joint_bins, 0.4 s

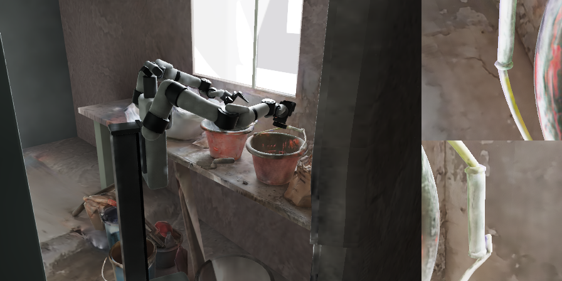R joints -62 39 -50 -87 -15 3 -34, 652 -79 298, 70 45 -56, 52 22 82, 89. L joints -78 65 -79 -87 -1 -16 -14, 558 242 281, 71 -42 -56, -52 22 -82, 89. Camera -366 -1569 827, 35 87 -34, 93 -38 0

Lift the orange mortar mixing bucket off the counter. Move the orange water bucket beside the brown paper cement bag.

130 117 129 142 121 124 131 132 128 128 128 128 128 128 128 131
